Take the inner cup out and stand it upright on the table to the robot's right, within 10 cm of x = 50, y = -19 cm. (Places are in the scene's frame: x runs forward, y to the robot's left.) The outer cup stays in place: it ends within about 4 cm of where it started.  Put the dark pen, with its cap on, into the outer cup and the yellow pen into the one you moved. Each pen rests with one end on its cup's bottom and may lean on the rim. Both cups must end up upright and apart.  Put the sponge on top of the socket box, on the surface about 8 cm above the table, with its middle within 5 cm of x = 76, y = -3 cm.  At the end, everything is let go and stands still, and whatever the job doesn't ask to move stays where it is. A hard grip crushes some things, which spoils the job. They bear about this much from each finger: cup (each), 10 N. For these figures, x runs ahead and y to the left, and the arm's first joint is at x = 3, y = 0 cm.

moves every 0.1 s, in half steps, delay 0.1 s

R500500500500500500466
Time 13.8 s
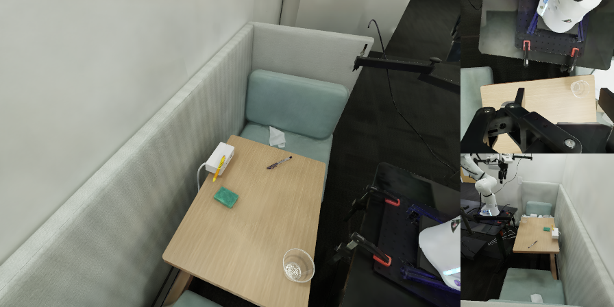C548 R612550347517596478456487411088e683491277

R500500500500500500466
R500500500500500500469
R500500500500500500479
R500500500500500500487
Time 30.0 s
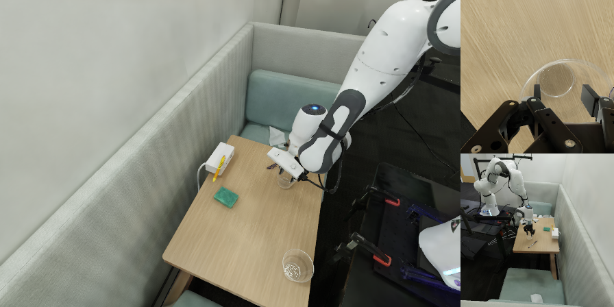C548 R567687381501600499435501576052e599522346

R503502501500498500481
R500500500500498500490
hold
R500500500
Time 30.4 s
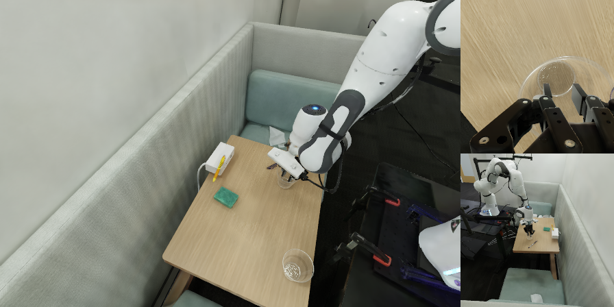C548 R568688381501600499434501576031e600522347

hold
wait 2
R504480494
R509460490
R509434490497482499500
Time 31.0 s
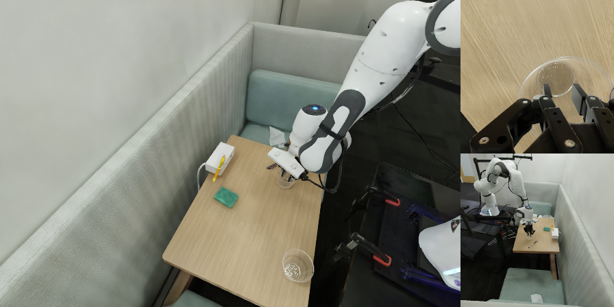C548 R568687381501600499434501575031e600522347

R511408490497462497500
R516406490494440496510
R523412492493426492510
R527428497490418491508
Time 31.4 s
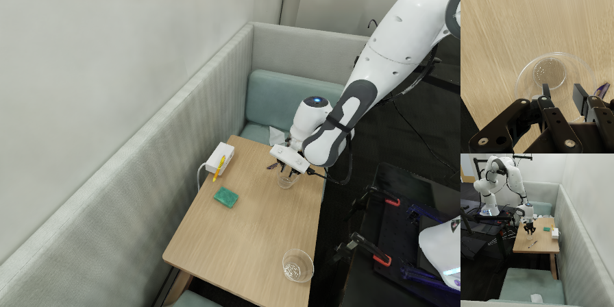C548 R566679382500600500420500560038e604516346

R527442503490414491500
R525458510490412491500
R523468517492410490500
R519476523492410490500
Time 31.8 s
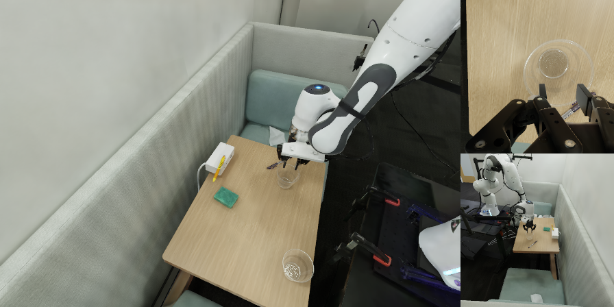C548 R568673384503600497402504519042e611511347

R516482526492410490500
R515488529492410490500
R513496531492410490500
R513504531492410490500
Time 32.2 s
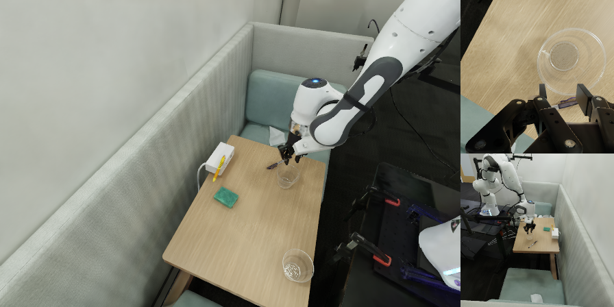C548 R570671389507600498404507472042e615511349

R511510530492412490500
R511514530492412490500
R509514531492410490500
R509516531490410491500
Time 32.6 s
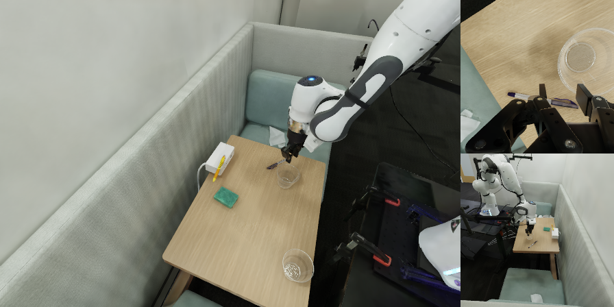C548 R571671394511599500428508431042e618513353

R510516533490410491500
R508516533492410490500
R508516533492410490500
R507518531492410490500
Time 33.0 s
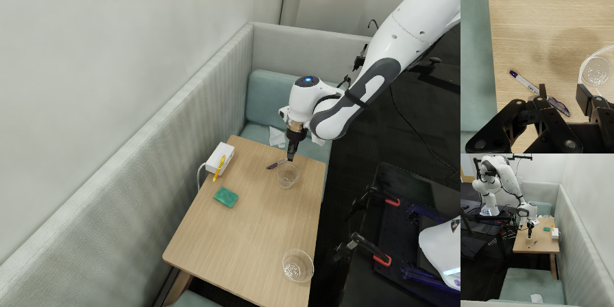C548 R572673399513599503467507406042e620516356

R507518531492410490500
R508520533493410492500
R508520535493410492500
R509526543495420491500
